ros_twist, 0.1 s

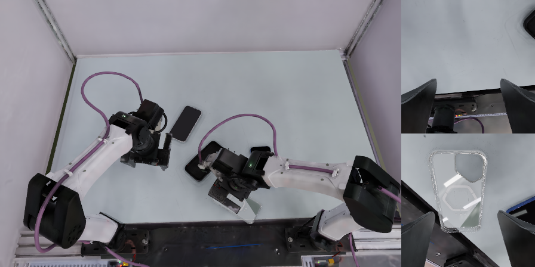R 132 -68 55, 14 22 -97, 85 -53 1, 88. L 213 204 114, 20 -2 -98, -13 -99 -1, 88. Camera -158 31 972, 48 1 -87, -1 -100 -2

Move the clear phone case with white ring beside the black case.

right_twist: {linear: {x: 0.001, y: 0.001, z: 0.007}, angular: {x: 0.00, y: 0.00, z: 0.00}}
right_gripper: {position: 0.088}
left_twist: {linear: {x: 0.000, y: 0.000, z: 0.000}, angular: {x: 0.00, y: 0.00, z: 0.00}}
left_gripper: {position: 0.088}
